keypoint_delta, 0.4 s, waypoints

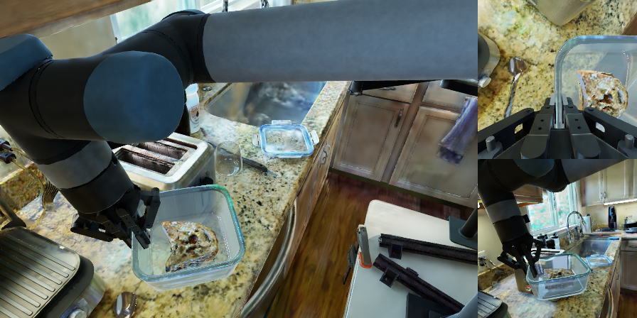R -154 396 299, 22 97 5, 95 -22 23, 6. Camera 628, 0 63 78, 100 0 0

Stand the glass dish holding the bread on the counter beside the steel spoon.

R479665468507499502495501501
